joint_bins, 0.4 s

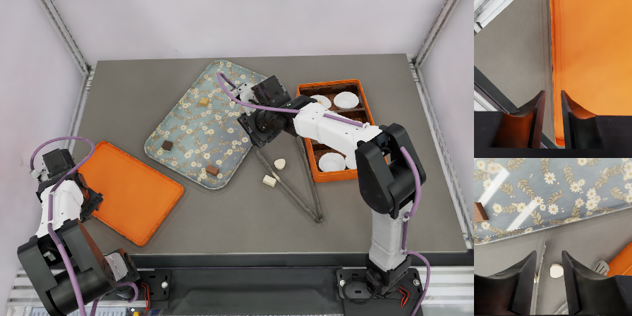R joints 36 111 84 -28 -4 -9, 381 -24 100, 41 39 -82, 71 -70 2, 37. L joints 29 69 35 -35 -11 -26, 186 431 54, 22 35 -91, 84 -55 -1, 23. Camera -166 6 951, 49 3 -87, 0 -100 -4

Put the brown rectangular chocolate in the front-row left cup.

150 155 161 111 128 127 97 128 128 128 128 128 128 61
